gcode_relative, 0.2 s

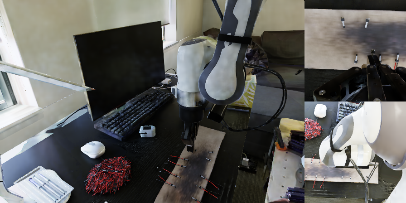R 372 76 47, -2 1 -100, -12 99 1, 3. Camera 158 611 497, 50 -75 -44, -84 -54 -5

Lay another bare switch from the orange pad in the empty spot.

G91 G1 X-21.4 Y16.2 Z-3.7 A-0.1 B0.2 C-0.3 S0.2
